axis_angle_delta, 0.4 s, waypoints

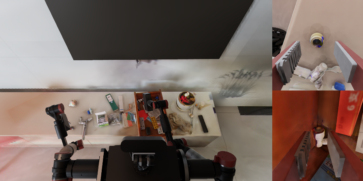R 593 -31 75, 61 23 -76, -75 -15 -64, 21. L 360 572 63, 4 -8 -100, 87 50 0, 43. Camera -102 19 1236, 57 1 -82, 0 -100 -1

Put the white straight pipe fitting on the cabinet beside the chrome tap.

right position: 0.4 0.7 -0.9; rotation: 0.71 0.04 -0.70 0.3; gripper: 1.9
left position: 0.0 0.0 0.0; gripper: 4.4
